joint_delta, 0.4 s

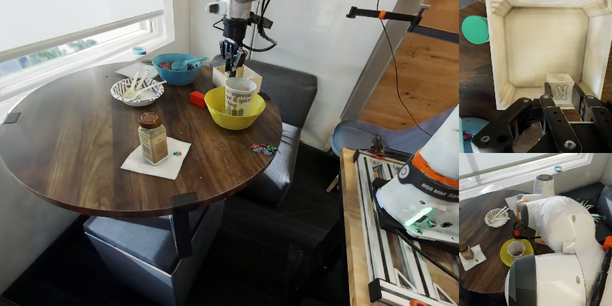R joints -26 22 6 -105 -2 126 -71, 594 -222 70, -2 1 -100, -78 62 3, 29. Camera 365 513 371, 19 -73 -66, -93 -34 11

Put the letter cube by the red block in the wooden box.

R501519498474497558506471
